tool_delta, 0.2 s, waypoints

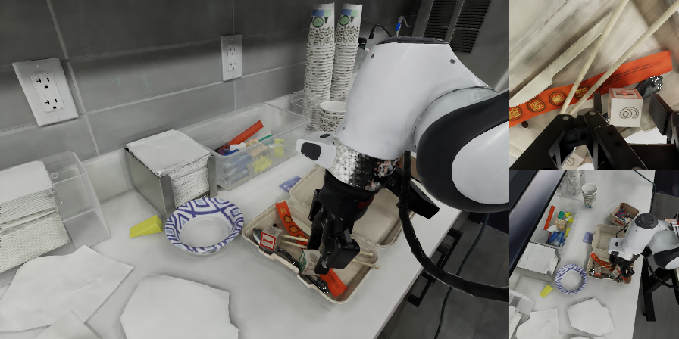R 111 387 330, -18 98 -3, 8 -1 -100, 50. Camera 431, 0 54 84, 100 -1 0

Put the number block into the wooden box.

R496500501500500501499
